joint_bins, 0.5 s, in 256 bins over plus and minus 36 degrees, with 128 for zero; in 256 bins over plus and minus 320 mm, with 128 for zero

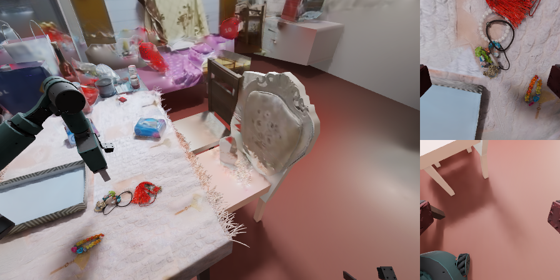R joints 68 -84 70 132 -19 -61 -157, 353 -413 39, 64 1 -77, -1 -100 -3, 86. L joints -153 -77 133 -84 -44 114 12, 630 338 173, 1 -1 -100, -84 -54 0, 86. Base. Head 0 41. Camera 207 -2 665, 74 -1 -67, -1 -100 -1

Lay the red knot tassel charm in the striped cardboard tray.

128 128 128 128 128 128 128 255 128 128 128 128 128 128 128 255 137 125 118 128 128
